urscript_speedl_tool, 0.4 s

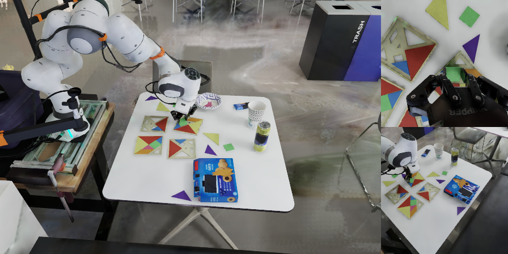R -47 897 1105, -16 95 28, 88 1 47, 41. Camera 920, 0 65 76, 100 0 0

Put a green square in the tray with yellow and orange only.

speedl(in_tool([0.000, 0.002, -0.001, 0.00, 0.00, 0.00]), a=5)
rq_move(144)
